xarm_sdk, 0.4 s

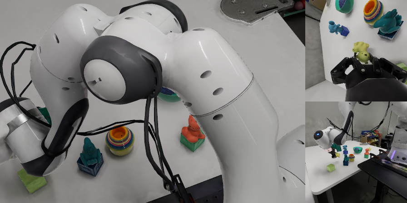R 507 336 107, 49 -47 -74, -73 24 -64, 51. Camera -180 300 1135, 53 -21 -82, -37 -93 0
arm.set_servo_cartesian([507.4, 336.2, 107.2, -139.3, -12.9, -119.2])
arm.set_gripper_position(490)

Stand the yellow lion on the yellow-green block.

arm.set_servo_cartesian([453.6, 389.3, 136.7, -141.2, 22.6, -144.1])
arm.set_gripper_position(100)
